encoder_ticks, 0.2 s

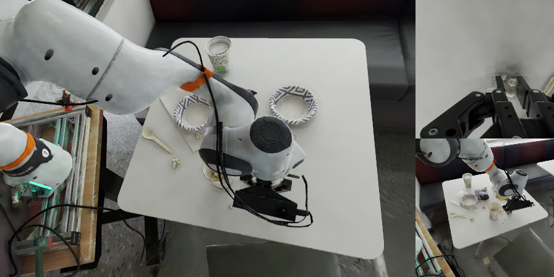R joints -7 49 -9 -93 13 142 -90, 658 -184 17, 1 0 -100, -91 41 -1, 20. Camera 587 -370 733, -8 47 -88, 97 -14 -17
1967,2605,1942,993,2195,3663,1019,20

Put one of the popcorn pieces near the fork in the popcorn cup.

1977,2535,1932,950,2185,3628,1025,20
